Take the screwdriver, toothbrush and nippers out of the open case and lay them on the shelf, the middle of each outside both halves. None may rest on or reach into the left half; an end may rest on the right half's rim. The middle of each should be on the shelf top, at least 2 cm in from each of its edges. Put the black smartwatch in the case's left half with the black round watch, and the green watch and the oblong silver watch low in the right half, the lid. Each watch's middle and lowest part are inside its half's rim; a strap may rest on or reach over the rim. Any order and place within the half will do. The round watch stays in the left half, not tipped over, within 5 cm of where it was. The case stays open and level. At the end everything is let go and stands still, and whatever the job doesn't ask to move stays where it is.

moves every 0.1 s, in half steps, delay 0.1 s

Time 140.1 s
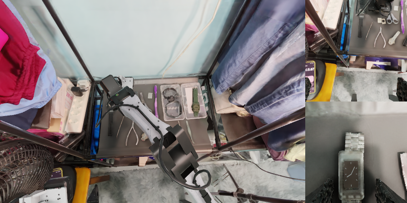C565 R471683342501588548600498501047 L455611250491573568599500512094

R497512510500498504490
R497510510500498504490
R497510508500498504494
R499510506
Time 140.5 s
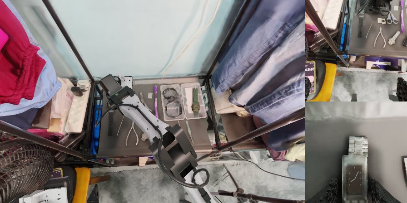C565 R470683343501587549600498501038 L455611250491573568599500512094

R499510506
R499510506
R499510506500498502476
R500510502498498502476
R502510498498500500487
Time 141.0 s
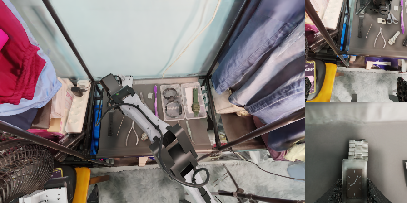C565 R470683344499587549600500502026 L455611250491573568599500512094

R502510496498500500489
R502508496498500498489
R502510496498500498489
R502508496
R502508496
R502482496502500502490
R502456498504500504490
R500430498507500507490
R500406498511500509490
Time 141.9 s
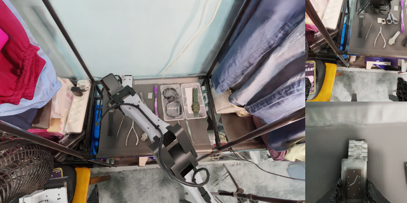C565 R469683345499587550600500502025 L455611250491573568599500512094

R500406498509500509490
R500408498511500509490
R500408502511500509490
R500408502511500509490
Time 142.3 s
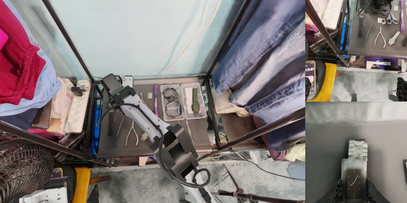C565 R470683344499587549600500503025 L455611250491573568599500512094

R497408506511500509490
R497408506513502509490
R497412506511502507490
R497424506511502507490
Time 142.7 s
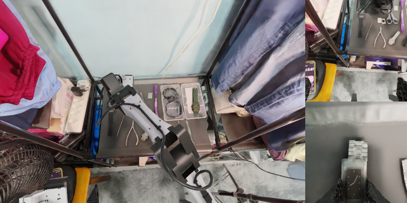C565 R470679344497587550600501503025 L455611250491573568599500512094

R498448504508502505490
R497470506506502503490
R500490504
R500498504
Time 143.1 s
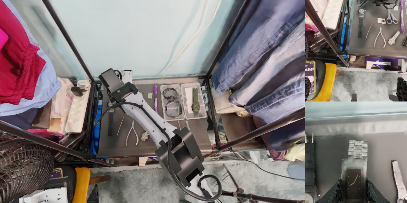C565 R470672344495585552600504503025 L455611250491573568599500512094

R497496506
R497496506
R497498506
hold
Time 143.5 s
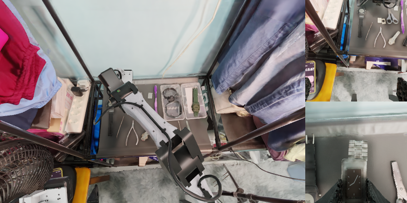C565 R470671344495585553600504503025 L455611250491573568599500512094

R500506500
R500506500
R498506500
R498506500
R498506500
R500506500
R516486501
R532464503500498500490
R558456503
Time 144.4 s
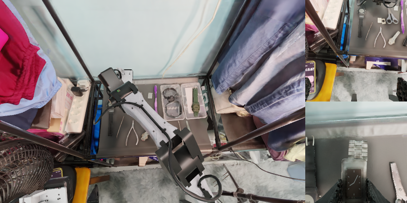C565 R470670345496584554600504502025 L455611250491573568599500512094

R584448501500494498490
R596446501500492498490
R564458502502490500490
R554476503502488504490
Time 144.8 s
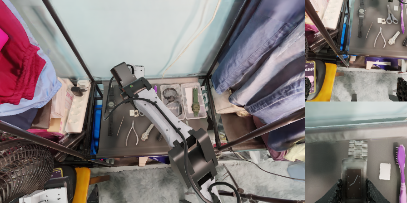C565 R484664346499585553600501499025 L455611250491573568599500512094

R554492499500486504490
R569502494498484502490
R554494501502486504490
R558484507505488507490
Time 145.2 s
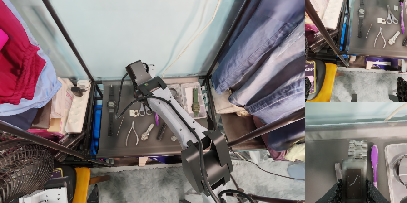C565 R495664346500586552600500501025 L455611250491573568599500512094

R556480507507486507490
R566484504505484507490
R552486505506486505490
R556486505506486505490
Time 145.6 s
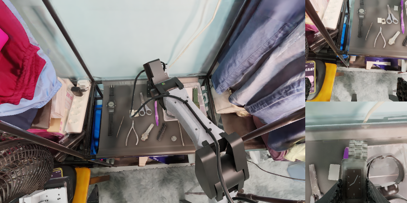C565 R507664347500585552600500501025 L455611250491573568599500512094

R556488503506484505490
R564492500504484504490
R550488502503486506490
R554488505505486507490
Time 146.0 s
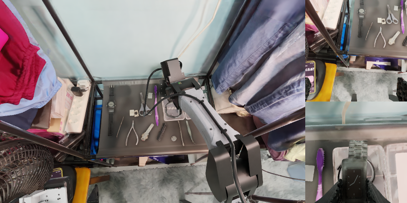C565 R519663347500585552600499502025 L455611250491573568599500512094

R554492503505482507490
R564496500506482505490
R550492500506484505490
R540514502506484505490
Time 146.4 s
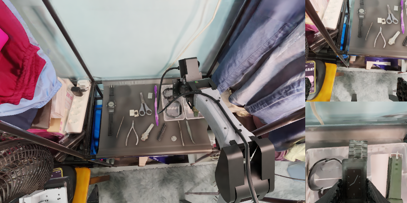C565 R532664348500585552600499503025 L455611250491573568599500512094

R528534500508482505490
R526552498506480505490
R514538501506482505490
R503534508506486505490
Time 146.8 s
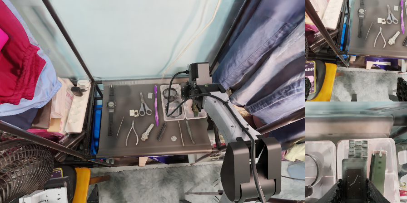C565 R540670347499586552600498505025 L455611250491573568599500512094

R487538509503486506490
R484554503497488506490
R482566496491488505490
R485566493491488505490
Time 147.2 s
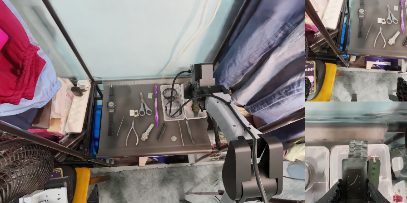C565 R541670350499584555600497506025 L455611250491573568599500512094

R485564491490488505490
R485556491491490505490
R485558493491490505490
R485560493491490505490
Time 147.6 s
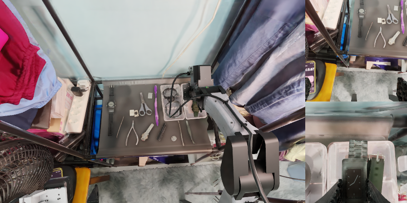C565 R541674350499585553600497507025 L455611250491573568599500512094

R485558493490490505490
R485556493491490505490
R485548493491490505490
R484540495493490505490
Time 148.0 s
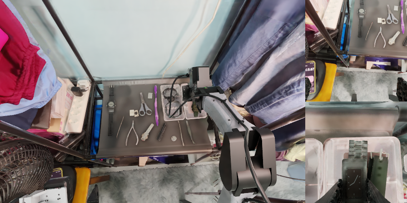C565 R541678349499586550600497507025 L455611250491573568599500512094

R484534495495490506490
R484534495495490506490
R484532495495490506490
R484532495495490506490
R486530495495492506490
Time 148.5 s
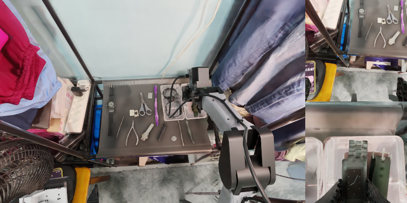C565 R541679349498587550600498508025 L455611250491573568599500512094

R491522493498494504490
R495514493
R499508494
hold
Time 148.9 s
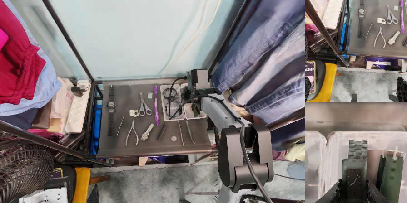C565 R539682349494587549599500511025 L455611250491573568599500512094

hold
hold
R502502496
R502502496
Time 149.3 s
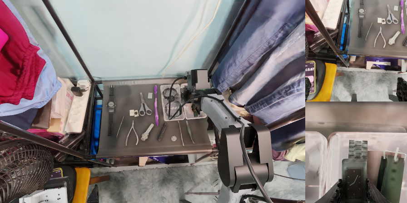C565 R539682349494587549599500512025 L455611250491573568599500512094

R502502496
R502502496
R502502496
R502500496
R502502496
R502502496498500500514
R502502496498500500508
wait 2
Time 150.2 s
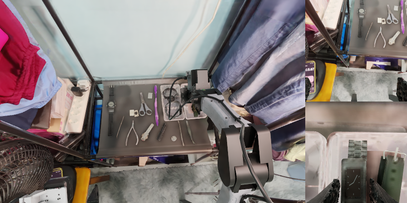C565 R539682349494587549599500512034 L455611250491573568599500512094

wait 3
R502474498504500500500
R500448498510500501500
R501402492506500501500
R499358488
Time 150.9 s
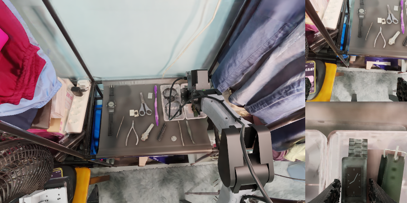C565 R539682348494587548599500512033 L455611250491573568599500512094

R495330467504500500500
R494352479510500501500
R492364453506498501500
R491388423500498500500
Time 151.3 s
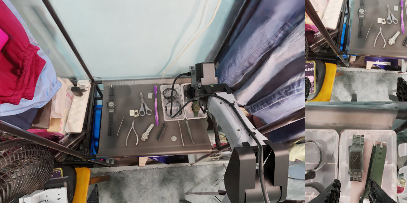C565 R539666343494588548599501512033 L455611250491573568599500512094

R489390395496498500500
R487398394498498500500
R485416402496498500500
R488452437
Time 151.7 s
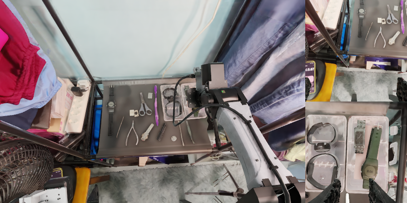C565 R539651330493588547599501513033 L455611250491573568599500512094

R491478461
R496490480
R495486488
R495482493
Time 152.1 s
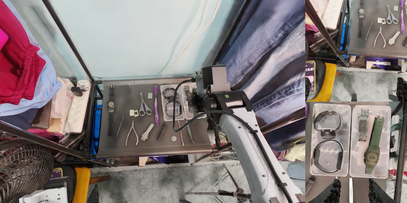C565 R538649324493590543599501514033 L455611250491573568599500512094

R494480495504504500500
R496480498506504499500
R498480500506504499500
R502484500
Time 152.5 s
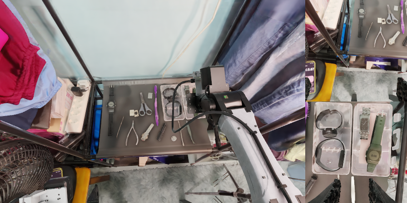C565 R537648323493590543599501514033 L455611250491573568599500512094

R502492502
hold
hold
hold
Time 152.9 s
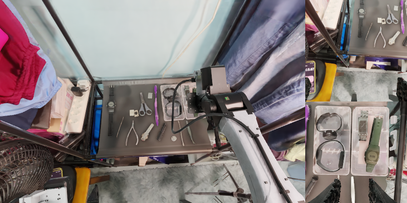C565 R538646323494589545599500512033 L455611250491573568599500512094

hold
hold
hold
hold
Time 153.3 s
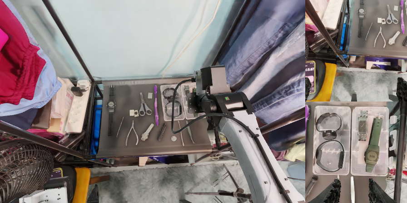C565 R538646323494589545599500512033 L455611250491573568599500512094

hold
hold
hold
hold
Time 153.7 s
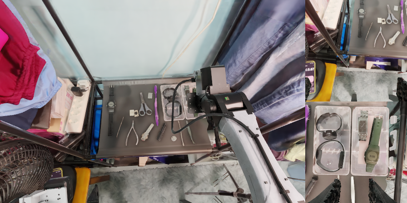C565 R538646323494589545599500512033 L455611250491573568599500512094

hold
hold
hold
hold
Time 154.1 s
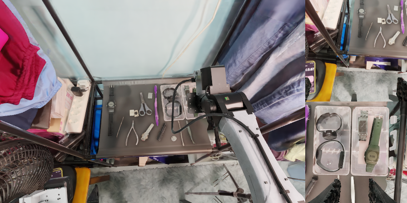C565 R538646323494589545599500512033 L455611250491573568599500512094

done
